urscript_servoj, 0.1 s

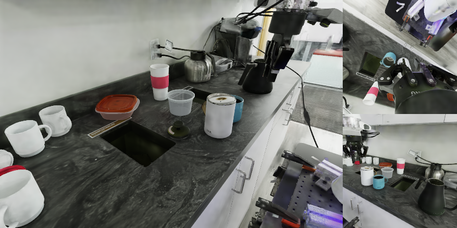R joints 6 -50 -14 -163 -9 116 -32, 299 -35 211, 6 4 -100, -52 85 0, 37. Camera 165 555 385, 58 -66 -48, -76 -65 -2
servoj([0.1076, -0.8801, -0.2463, -2.8403, -0.1594, 2.0315, -0.5569])
rq_move(148)

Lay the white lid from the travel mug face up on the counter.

servoj([0.2185, -0.8093, -0.4041, -2.7911, -0.0859, 2.0835, -0.7928])
rq_move(147)
